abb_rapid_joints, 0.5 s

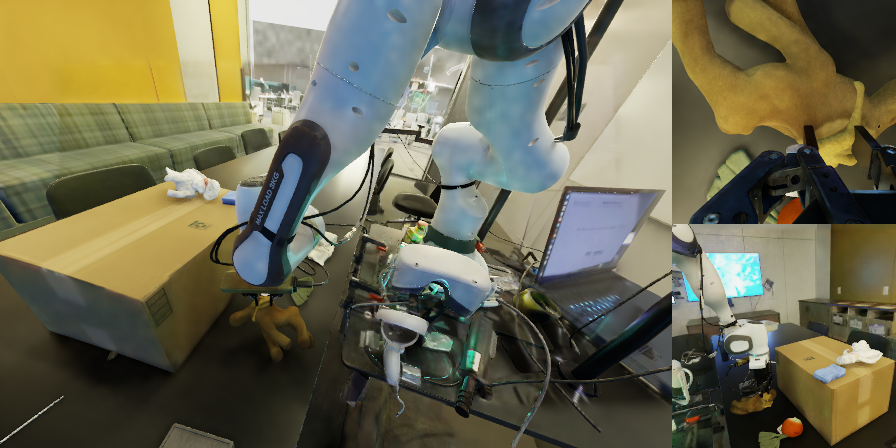R joints 58 41 -22 -130 51 163 59, 422 227 121, 0 -1 -100, 92 38 0, 29. Camera 198 563 625, 17 -84 -52, -95 -28 15
MoveAbsJ [58.3,41.1,-21.8,-130.5,51.0,163.2,58.8], vmax, fine, tool0;
g_MoveTo 29.4;

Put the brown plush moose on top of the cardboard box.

MoveAbsJ [56.9,42.6,-20.8,-128.7,51.6,163.1,58.0], vmax, fine, tool0;
g_MoveTo 0.0;
